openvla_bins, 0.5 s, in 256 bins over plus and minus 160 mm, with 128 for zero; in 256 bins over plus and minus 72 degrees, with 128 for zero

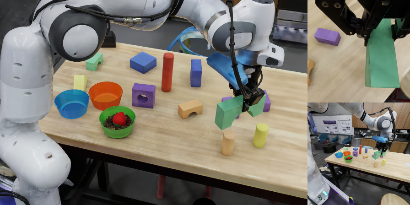R 257 5 1261, 0 77 64, 48 57 -67, 35. Camera 983, 0 -77 -64

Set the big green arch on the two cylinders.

136 144 139 128 131 131 1
